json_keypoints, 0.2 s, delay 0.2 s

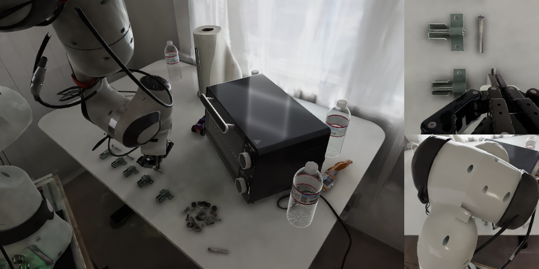R 341 110 22, -8 26 -96, 96 29 -1, 5. Camera 190 -541 647, 35 70 -62, 86 -51 -9
{"arm": {"points": [351.0, 79.3, 137.4, 328.9, 106.4, 21.9, 353.0, 113.7, 21.8]}}

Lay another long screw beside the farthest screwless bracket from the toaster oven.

{"arm": {"points": [351.3, 78.1, 139.0, 332.0, 104.8, 23.1, 351.1, 110.6, 23.0]}}
